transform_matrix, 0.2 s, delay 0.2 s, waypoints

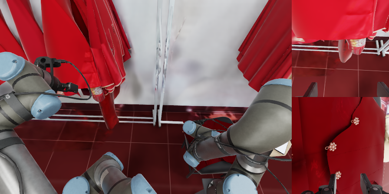R 323 -388 107, 7 -64 -77, 8 -76 64, 41. L 378 408 588, 49 1 -87, 1 -100 -1, 88. Camera -80 36 1106, 62 1 -78, -1 -100 -2
right matrix: 0.994 0.082 0.071 0.323 0.109 -0.762 -0.638 -0.388 0.002 0.642 -0.766 0.107; gripper: 0.041
left matrix: 0.871 0.006 0.492 0.378 0.000 -1.000 0.013 0.408 0.492 -0.012 -0.871 0.588; gripper: 0.088

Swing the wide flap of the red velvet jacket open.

right matrix: 0.994 0.084 0.071 0.322 0.110 -0.759 -0.642 -0.397 0.000 0.646 -0.764 0.084
